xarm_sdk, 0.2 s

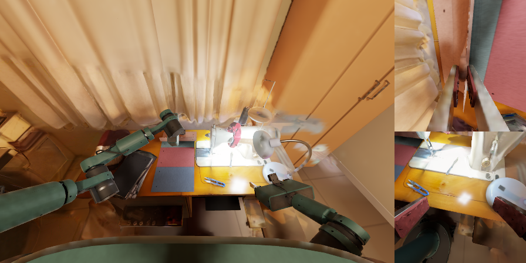R 388 -267 128, 65 16 -74, 23 -97 -1, 86. L 682 123 79, 41 0 -91, -91 -2 -41, 9. Base. Camera 161 -2 670, 69 1 -73, 1 -100 0
right.set_servo_cartesian([387.8, -266.5, 127.6, -179.6, -42.0, 13.0])
right.set_gripper_position(850)
left.set_servo_cartesian([681.8, 123.2, 78.8, -155.7, -0.5, -88.9])
left.set_gripper_position(86)
base.move(0.0, 0.0, 0.0)

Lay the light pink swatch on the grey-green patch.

right.set_servo_cartesian([387.8, -266.5, 127.6, -179.5, -42.0, 12.9])
left.set_servo_cartesian([663.6, 123.3, 56.7, -159.0, -0.5, -88.7])
left.set_gripper_position(0)
